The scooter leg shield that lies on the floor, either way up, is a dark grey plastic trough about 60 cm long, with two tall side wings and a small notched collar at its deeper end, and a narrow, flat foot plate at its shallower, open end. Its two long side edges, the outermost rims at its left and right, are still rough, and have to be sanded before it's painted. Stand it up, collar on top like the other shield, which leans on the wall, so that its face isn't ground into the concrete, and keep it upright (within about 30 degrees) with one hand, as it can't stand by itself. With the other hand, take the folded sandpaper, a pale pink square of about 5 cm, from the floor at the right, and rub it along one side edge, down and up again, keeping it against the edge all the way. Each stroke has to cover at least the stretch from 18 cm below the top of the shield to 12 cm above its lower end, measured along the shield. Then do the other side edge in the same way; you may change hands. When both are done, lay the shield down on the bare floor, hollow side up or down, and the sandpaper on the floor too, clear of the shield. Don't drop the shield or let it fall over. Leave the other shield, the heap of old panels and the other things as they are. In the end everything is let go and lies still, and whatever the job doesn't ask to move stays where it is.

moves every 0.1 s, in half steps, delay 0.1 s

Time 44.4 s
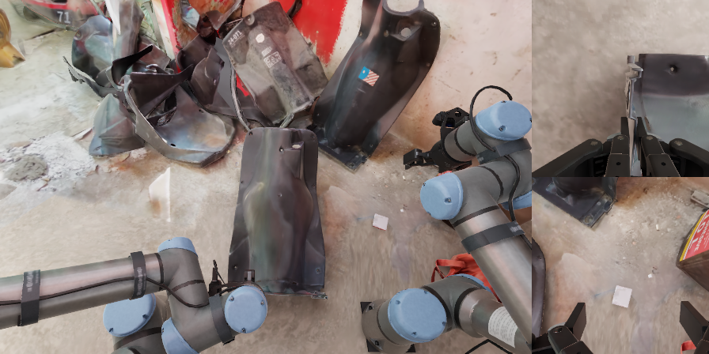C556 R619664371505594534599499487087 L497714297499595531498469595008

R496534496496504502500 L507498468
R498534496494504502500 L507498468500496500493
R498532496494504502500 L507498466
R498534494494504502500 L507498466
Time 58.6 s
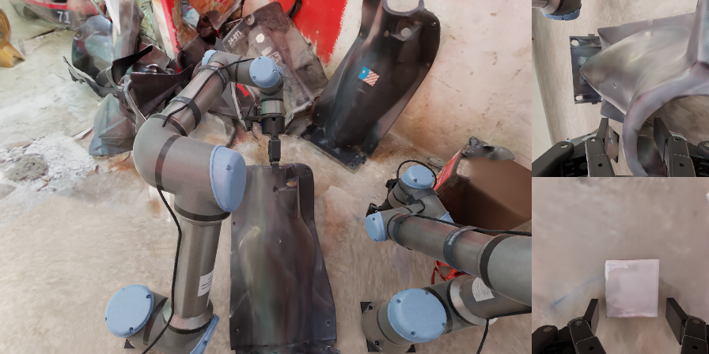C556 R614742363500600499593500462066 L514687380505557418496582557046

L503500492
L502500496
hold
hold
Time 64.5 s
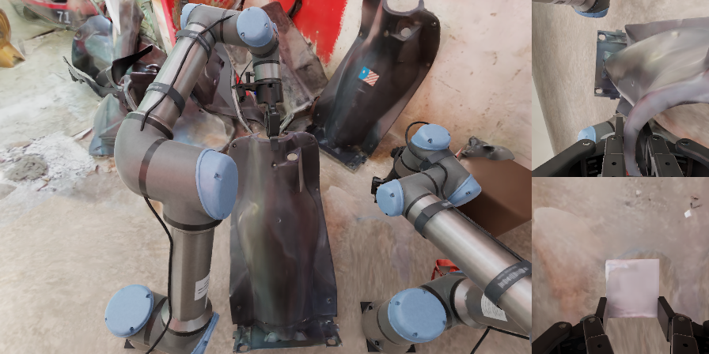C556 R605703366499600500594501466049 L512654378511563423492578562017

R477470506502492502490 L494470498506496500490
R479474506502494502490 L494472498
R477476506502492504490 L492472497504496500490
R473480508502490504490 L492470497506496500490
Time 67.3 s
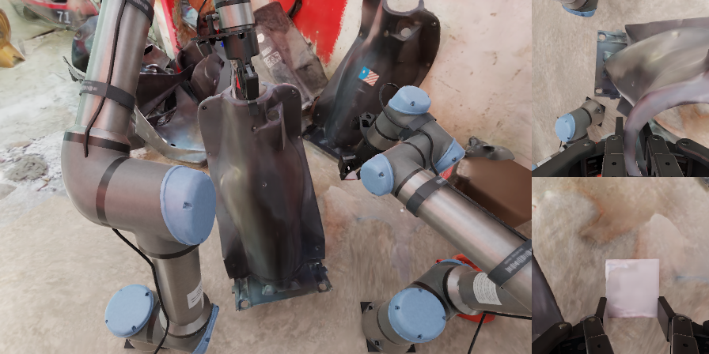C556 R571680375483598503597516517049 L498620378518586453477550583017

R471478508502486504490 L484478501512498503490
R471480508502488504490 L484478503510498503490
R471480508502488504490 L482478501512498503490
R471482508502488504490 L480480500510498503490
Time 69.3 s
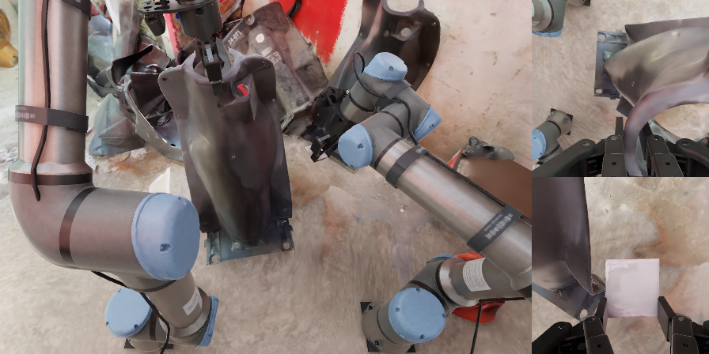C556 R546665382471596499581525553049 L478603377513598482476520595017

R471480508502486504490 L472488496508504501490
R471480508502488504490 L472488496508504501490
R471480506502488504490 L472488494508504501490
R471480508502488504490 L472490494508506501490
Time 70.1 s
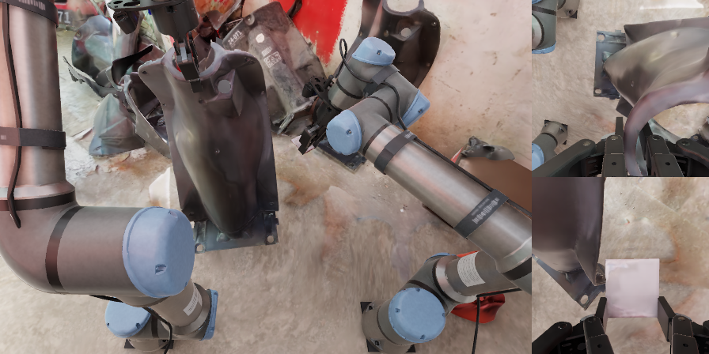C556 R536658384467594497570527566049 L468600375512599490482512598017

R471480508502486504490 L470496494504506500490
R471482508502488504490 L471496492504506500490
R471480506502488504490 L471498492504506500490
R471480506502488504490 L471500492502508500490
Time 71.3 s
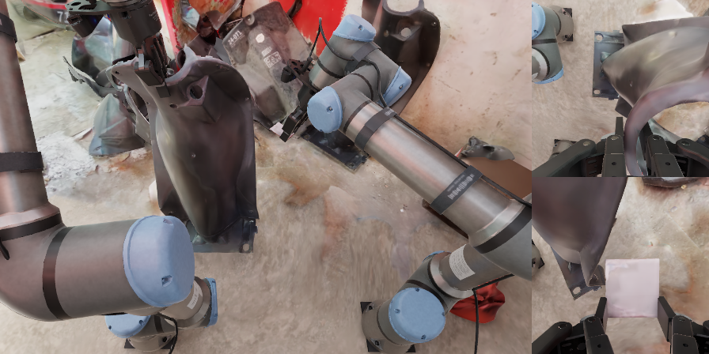C556 R521649388462592491551528581049 L453600370511599492494509599017

R471482508502486504490 L470512494498508500490
R473482506502488504490 L471512492498508500490
R471480506502488504490 L472510494498506500490
R475482506502490504490 L474510494498506500490
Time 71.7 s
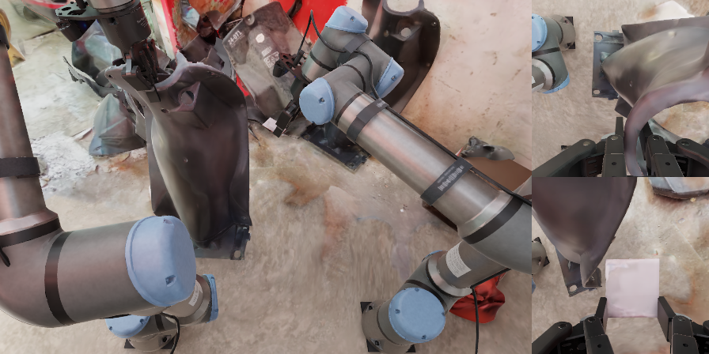C556 R516646390461591489544529585049 L448602368511599490499510599017

R480486504502492502490 L482506497
R484488503502492502490 L484508497498504500490
R484488503502492502490 L484508497
R484488505502492502490 L482512497496504500490
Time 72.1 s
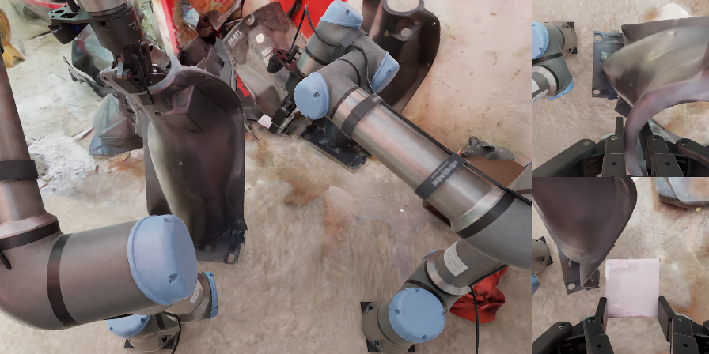C556 R512644390460591488539528588049 L444603368511599489502511599017

R484490505500494502490 L484510497
R486488503500494502490 L486508499
R486490503500494502490 L488508499498502502490
R488490503502494502490 L488506499
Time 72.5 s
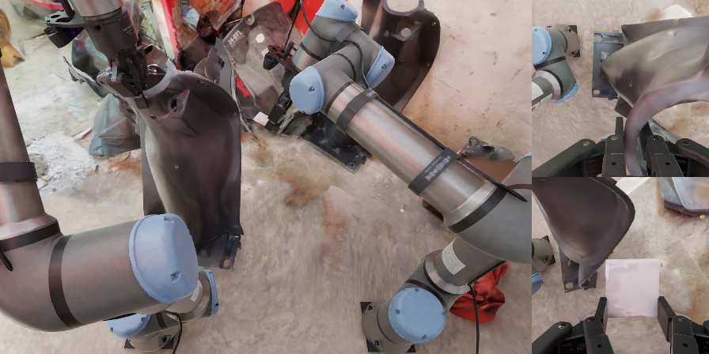C556 R510642391460591487535528589049 L442605367511599487503512599017

R488492503 L490508499498504500490
R490492501500496502490 L492508499
R492492501 L492506501
R492494501500496502490 L492504499
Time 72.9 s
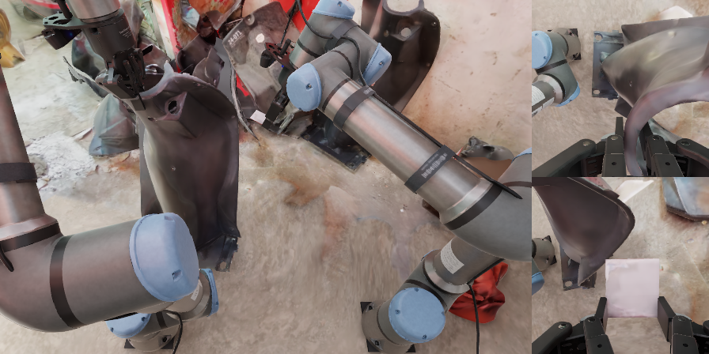C556 R508641392459590486532528590049 L440606367511598486505513599017

R494494504 L492504501498502502490
R494494502502496500490 L494504500
R494492502 L494504500
R494494500500496500490 L496502500
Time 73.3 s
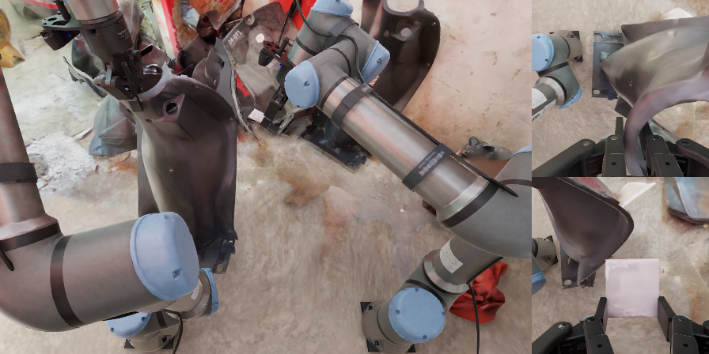C556 R507640392459590486530528591049 L439607367510598485505514599017

R496496502 L494504500
R494496502 L496504500
R496496502500498502490 L494504500
R496494502 L496502500500502500490
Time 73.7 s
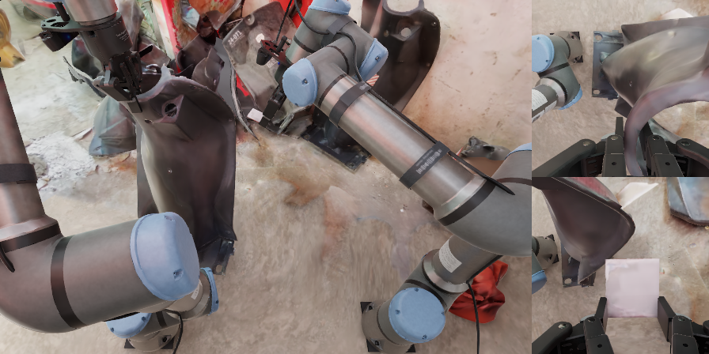C556 R506640392459590485529528591049 L438607366510598485505514599017

R496494502 L494502500
R496494502502498500490 L496502502
R494496502 L494504502
R494496502 L494504502498502500490
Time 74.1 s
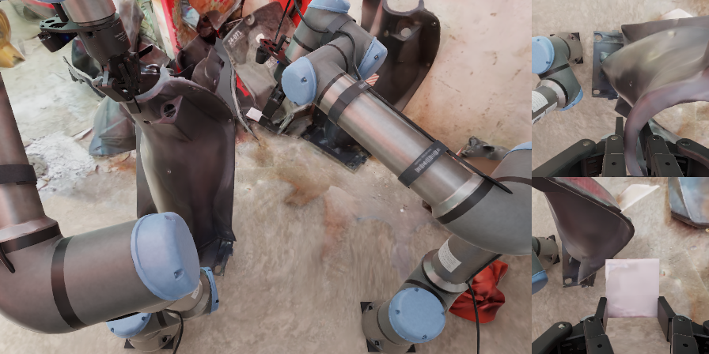C556 R505639392459590485528528592049 L437607366510598485506514599017

R496494502500498502490 L494504500
R498496500
hold
hold
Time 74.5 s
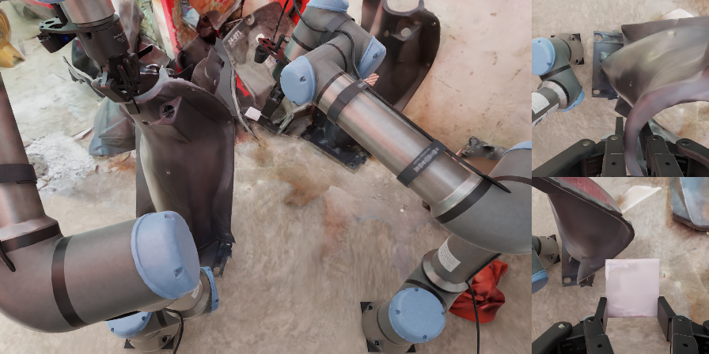C556 R504639392458590485526528592049 L437608366510598484507515599017

hold
R501502510 L501508510
R502506520 L501516518498502498490
R504510524 L502520522
R504510520498500500490 L504514522
R505508518 L504508524
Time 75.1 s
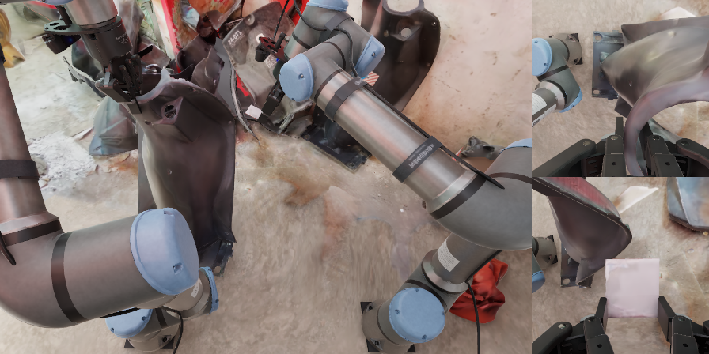C556 R505640395458590485526528592049 L437610369511598484508516598017

R503506518 L504506524
R503506516 L502504520
R501506514 L505504518
R503506514 L505502516
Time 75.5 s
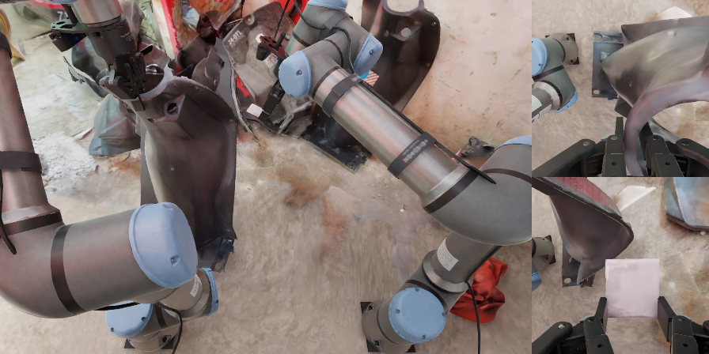C556 R505641398458590484526529592049 L437611373511598483508516598017

R501504514498500502490 L505502516
R503504512 L503502514
R501504510 L503502514
R501504508 L503502512
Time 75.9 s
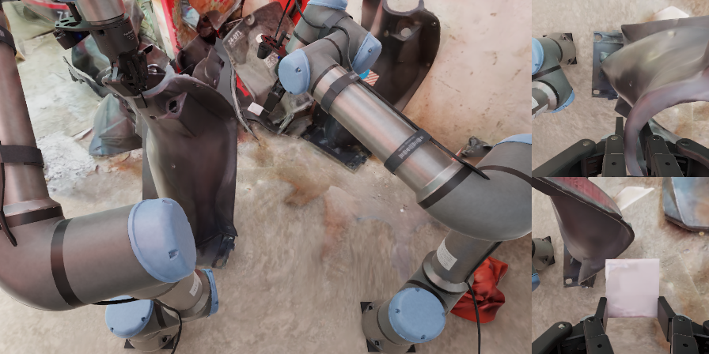C556 R506642401458589483526530592049 L437612375511598483508516598017

R501504508 L503502510
R502502506 L503502510
R502502506 L503500508
R500502506 L503500508
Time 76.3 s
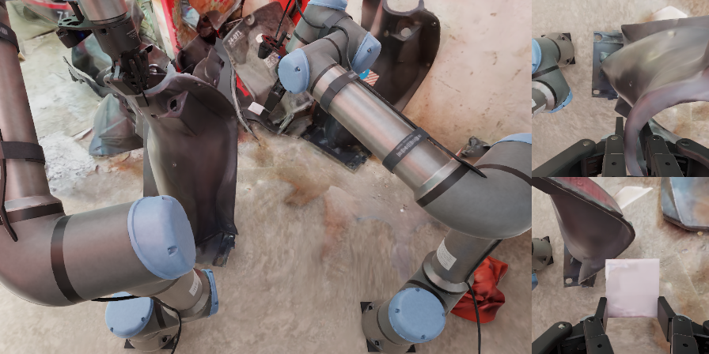C556 R506642402458589483526530592049 L438612377511598483508516598017

R502502506 L501500508
R502502506 L501502508
R502502506 L501500508
R500502504 L504500506
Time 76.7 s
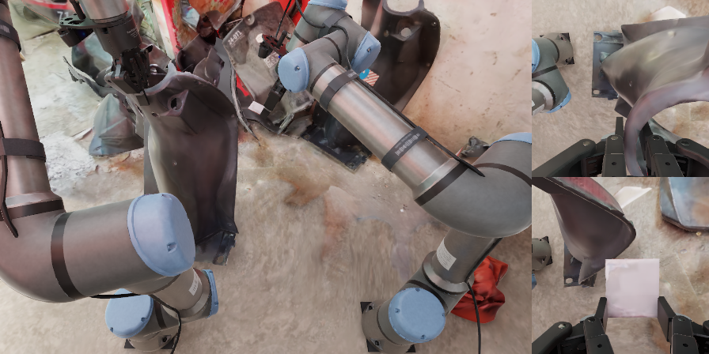C556 R506643403458589483526530592049 L438613378511598483508516598017

R500502504 L504500506
R500502504 L504502506
R502502506 L501500508
R502502506 L501500508
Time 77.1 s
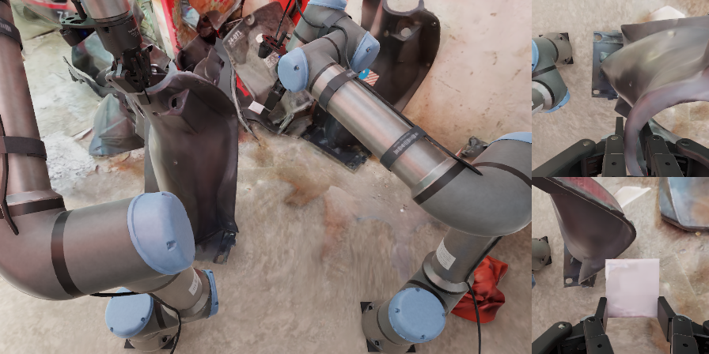C556 R506643404458589483526530592049 L438613379511598483508516598017

R502500506 L502500506
R500502504498500500490 L504502504
R500500504 L504502506
L504502506
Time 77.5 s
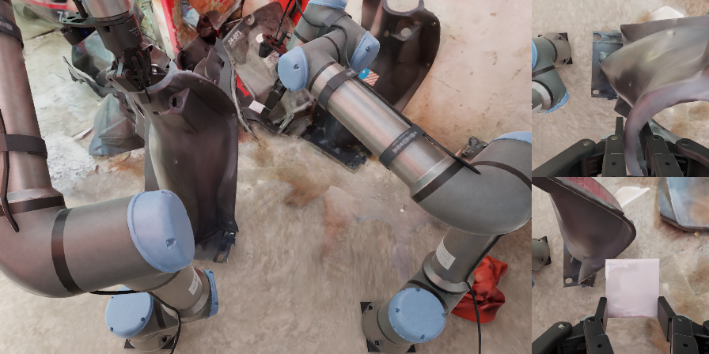C556 R506644405458589483526530592049 L438613380511598484508516598017

hold
hold
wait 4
R500500504514492499490
R497500508526482498490
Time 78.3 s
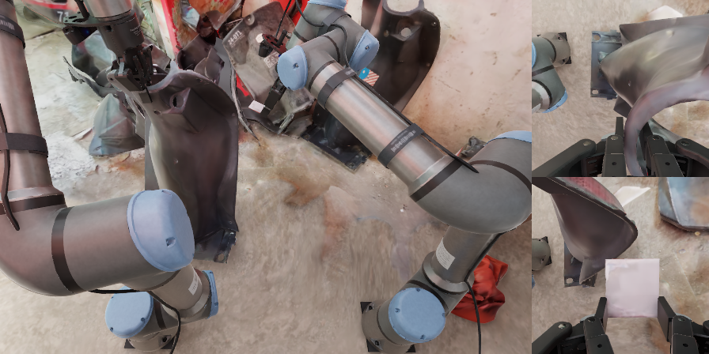C556 R506644405458589483526530592049 L438613380511598484508516598017

R495498508536474499490
R495496508536472499490
R496496506536472499490
R495494508536472499490
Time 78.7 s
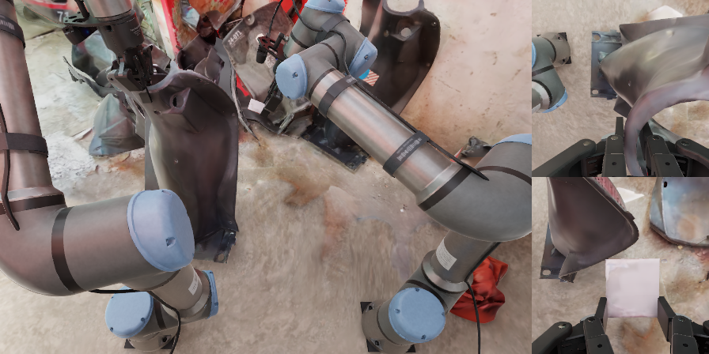C556 R505644407460592495512510599049 L438613380511598484508516598017

R495494508536474499490
R497494508536474499490
R497496508538474499490
R495496508538472499490
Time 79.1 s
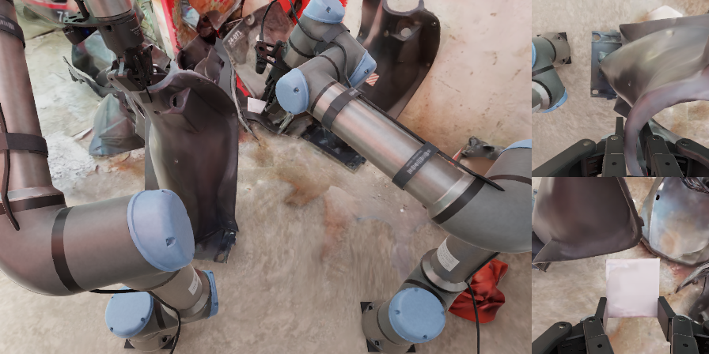C556 R504643408461591509495488599049 L438613380511598484508516598017

R495496508536472499490
R495494508536472499490
R495494508536474499490
R494494506536474499490
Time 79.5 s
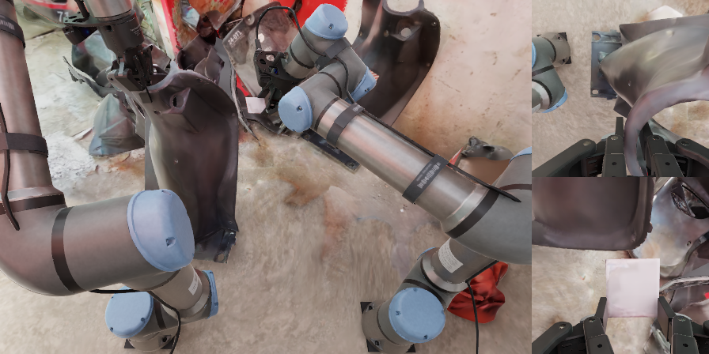C556 R503642410458588523478466591049 L438613380511598484508516598017

R492496505536474499490
R490496505536472499490
R485496507538474499490
R485494507536474499490
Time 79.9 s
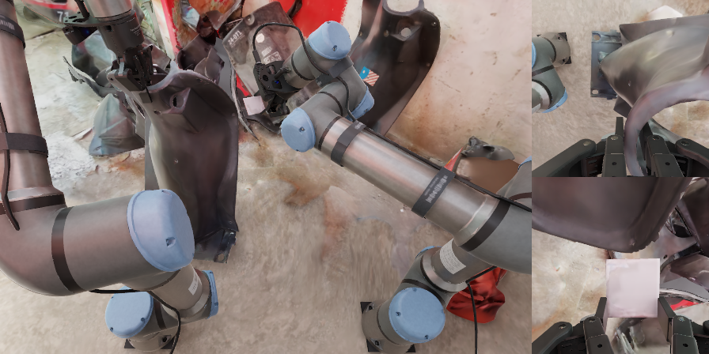C556 R502642412454582535464447576049 L438613380511598484508516598017

R484496505536474499490
R486496505536472499490
R484496505536472499490
R486496505536474499490
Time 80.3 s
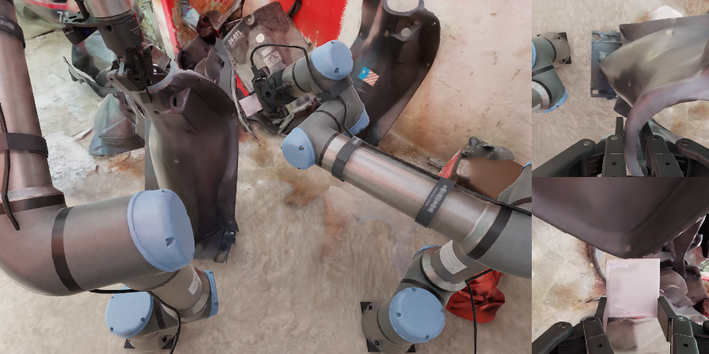C556 R498641413448573545452432555049 L438613380511598484508516598017

R486496505536474499490
R486496505538474499490
R486500505526482502490
R488508503514492503490
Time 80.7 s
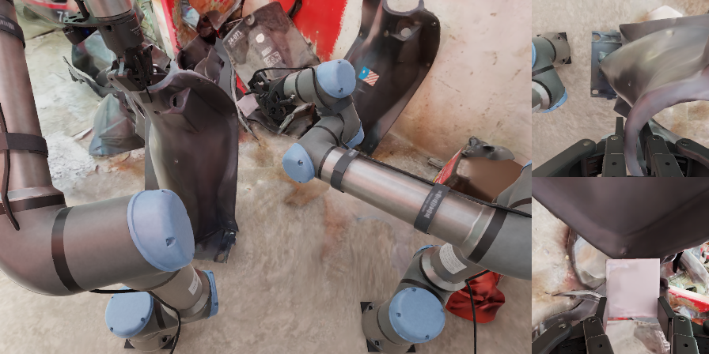C556 R496640414440562551445422530049 L438613380511598484508516598017

R490510501
R490508501504498504490
R490508501
R492508501504498504490
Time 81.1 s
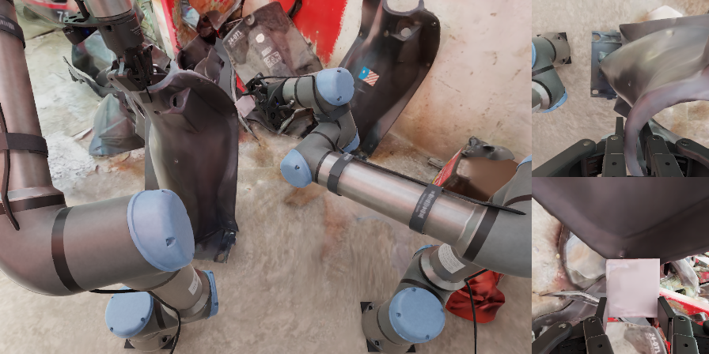C556 R494641414438558552446420526049 L438613380511598484508516598017

R494508502
R494508502502500502490
R494506500502500502490
R496506500
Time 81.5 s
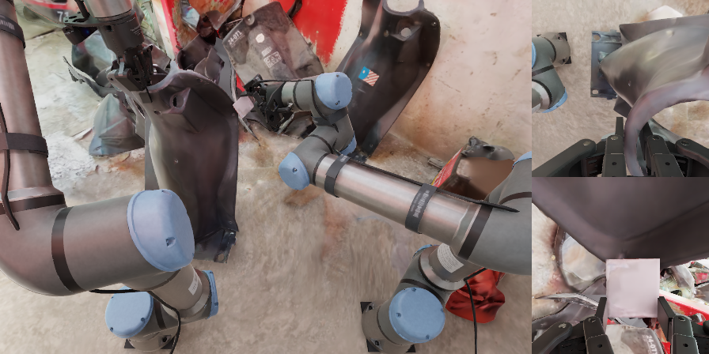C556 R492642415436557553447418524049 L438613380511598484508516598017

R496506500502500502490
R496506502
R496504500502498502490
R496504500
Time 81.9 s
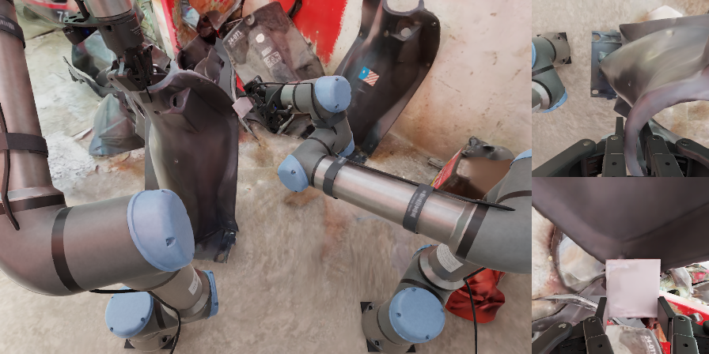C556 R492643415436555553448418523049 L438613380511598484508516598017

R494504500502498502490
R496506502
R496506502502500502490
R496506500
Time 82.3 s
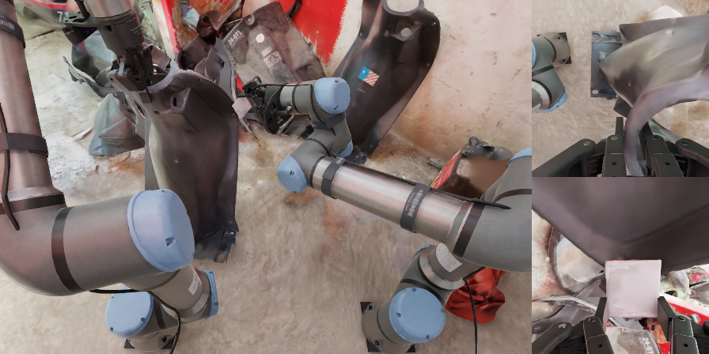C556 R491643415435554553449417522049 L438613380511598484508516598017

R496506500502500502490
R496504500
R498504500
hold
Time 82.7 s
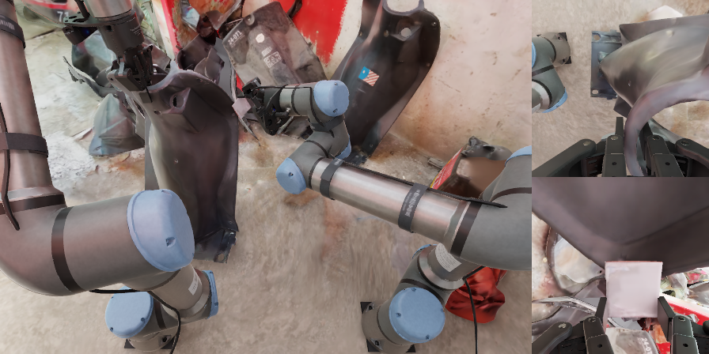C556 R490644415434553554450416521049 L438613380511598484508516598017

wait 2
R500514498494502504490
R502526498487502507490
R502534498481502509490
R504532500483502507490
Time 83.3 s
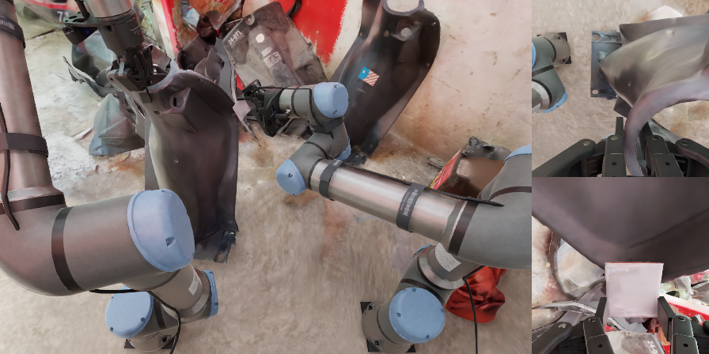C556 R490646415433553552452416526049 L438613380511598484508516598017

R504532500484504505490
R504532498483504507490
R502534498481504507490
R502532498481502507490
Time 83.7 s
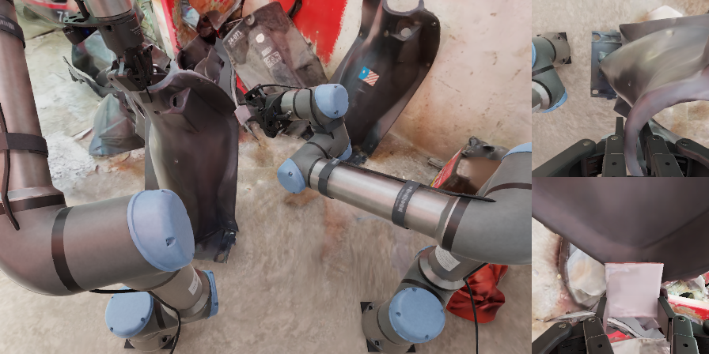C556 R491652415432556547456417535049 L438613380511598484508516598017

R502530496479504506490
R503530490475506510490
R503526488477506510490
R503528488477506510490
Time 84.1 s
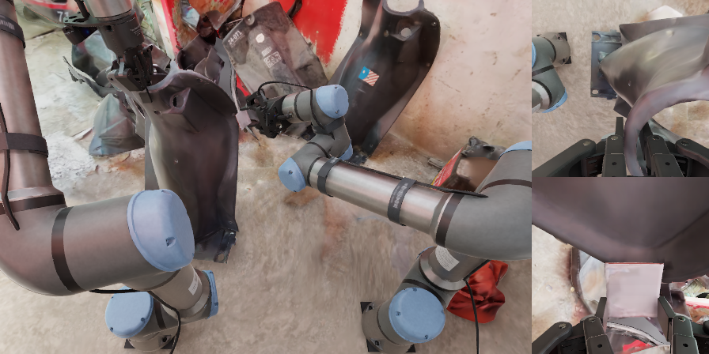C556 R491657414430558541462421547049 L438613380511598484508516598017

R503526488477506508490
R501526488477506508490
R501524484481506507490
R499524482485506507490
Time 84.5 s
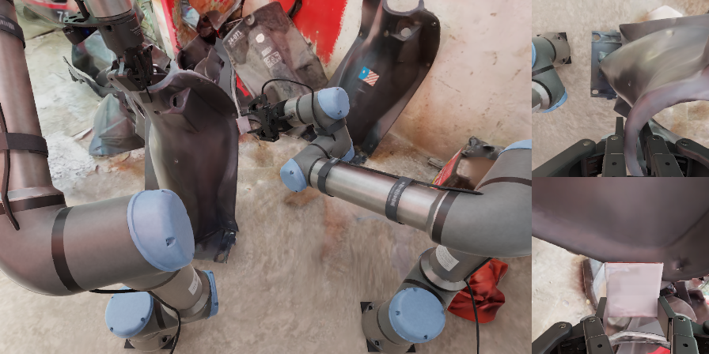C556 R491662412428560536468426559049 L438613380511598484508516598017

R500526478488506505490
R498522476487504507490
R498522478488504505490
R498520478490504505490
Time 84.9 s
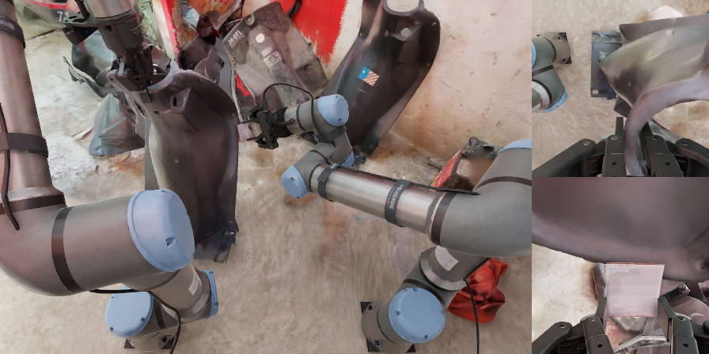C556 R491666408427560533473430566049 L438613380511598484508516598017

R500522476492502503490
R500522474492502503490
R500520474492502503490
R498518474492502503490
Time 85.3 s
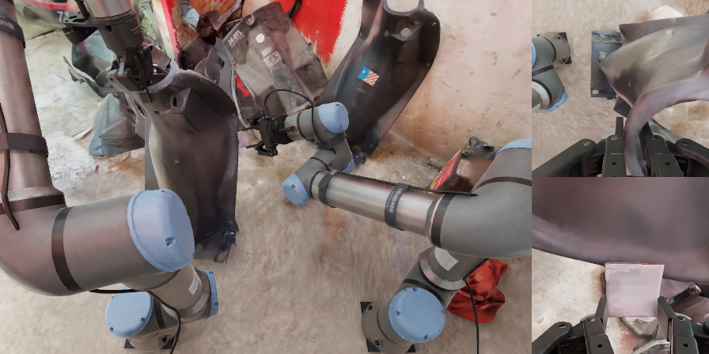C556 R491671404427560531475434571049 L438613380511598484508516598017

R499514482
R499512482
R500514480
R500520474498500500490
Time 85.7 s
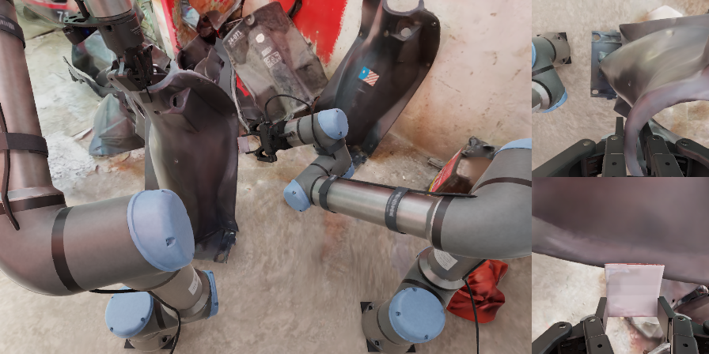C556 R491674400426561530477436573049 L438613380511598484508516598017

R500518474
R500518474496502502490
R500514480
R500514480
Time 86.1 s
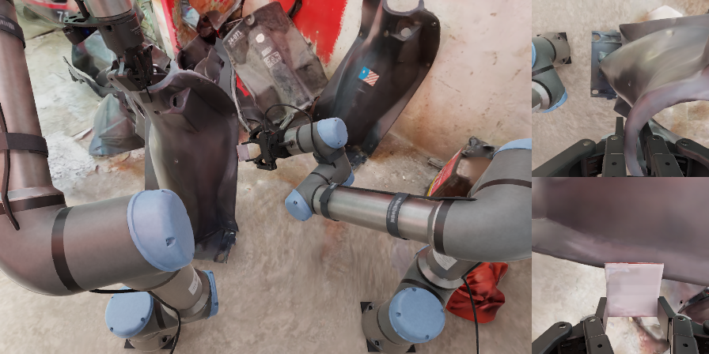C556 R491678396426561529477437574049 L438613380511598484508516598017

R500514480
R498518474498500500490
R498518474
R498520474
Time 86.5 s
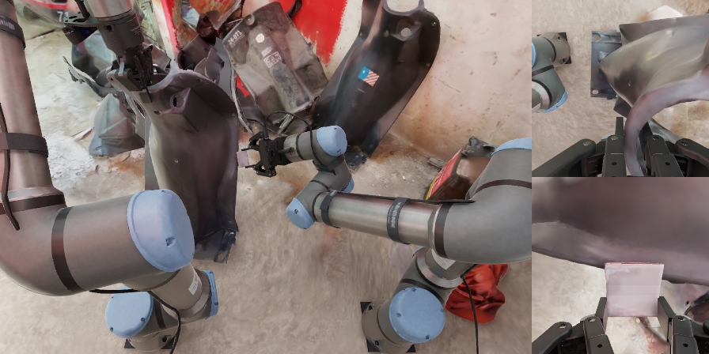C556 R490681392426561529477438575049 L438613380511598484508516598017

R500514480
R499514482
R500514480
R500518474
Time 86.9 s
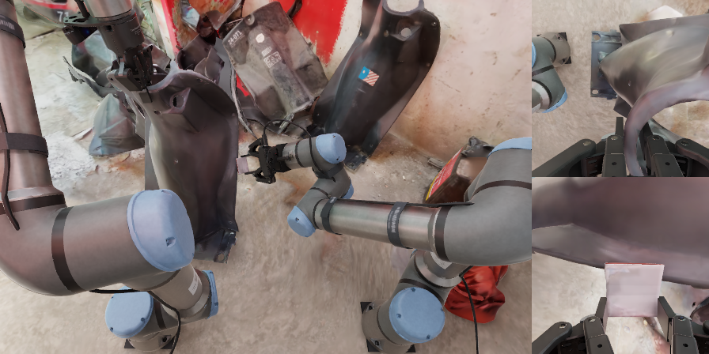C556 R490684388426561528477438575049 L438613380511598484508516598017

R500520474
R500520474
R500514480
R500516480
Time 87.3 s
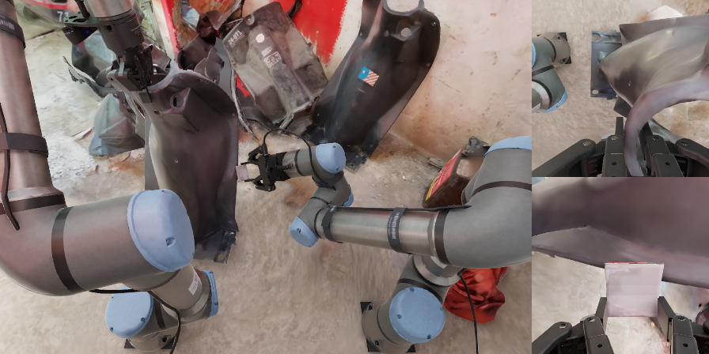C556 R490688384426561528477438575049 L438613380511598484508516598017

R500516480
R498520476
R498522474
R498522474
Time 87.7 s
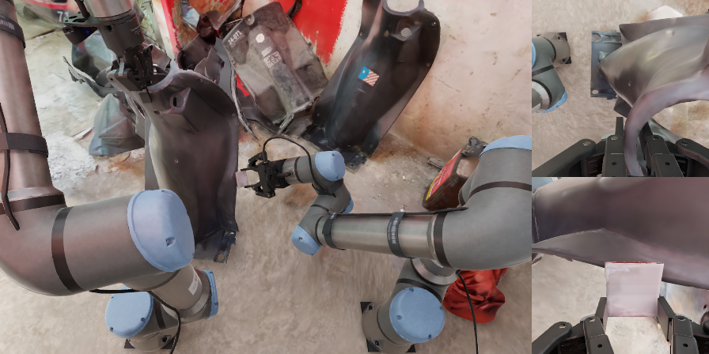C556 R490691380426561528477438575049 L438613380511598484508516598017

R500516480
R499516482
R500518480502500500490
R500524476504500500490
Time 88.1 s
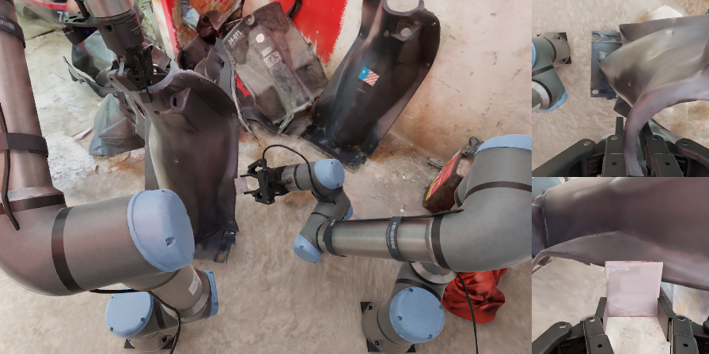C556 R490694376426561529477438575049 L438613380511598484508516598017

R498522476506500500490
R498522476506500500490
R498516480
R499518482504500500490
